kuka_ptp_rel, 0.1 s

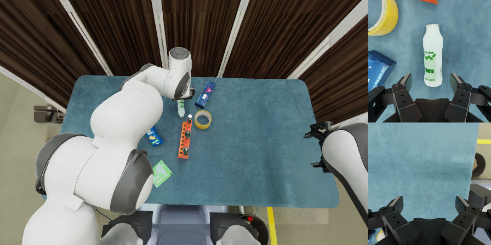R joints -9 -28 -17 -144 -9 117 23, 352 -435 300, 0 0 -100, -100 -3 0, 85. L joints -21 44 1 -87 -1 131 109, 666 7 65, 0 0 -100, -10 99 0, 62. Camera 242 -18 848, 34 1 -94, 2 -100 0

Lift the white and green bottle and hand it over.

L: PTP_REL {A1 0.02, A2 -0.02, A3 -0.02, A4 -0.21, A5 0.01, A6 0.19, A7 0.01}
